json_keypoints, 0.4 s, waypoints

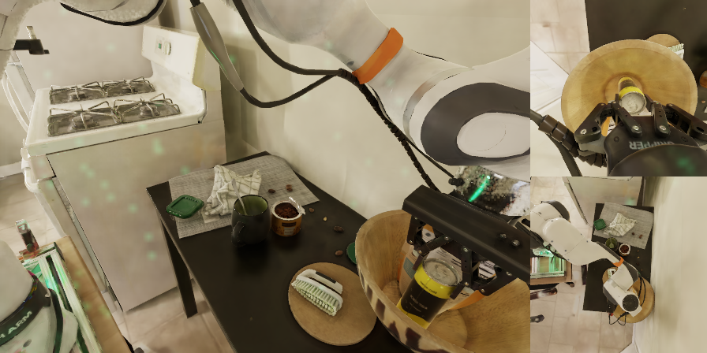R 528 -434 156, -3 2 -100, 17 98 1, 58. Camera 131 -425 522, 60 60 -54, 72 -70 2
{"arm": {"points": [531.9, -436.6, 275.6, 521.4, -472.8, 155.2, 535.0, -396.2, 156.1]}}

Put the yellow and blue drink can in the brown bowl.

{"arm": {"points": [531.1, -448.3, 268.3, 526.9, -467.2, 148.4, 533.4, -430.0, 148.3]}}
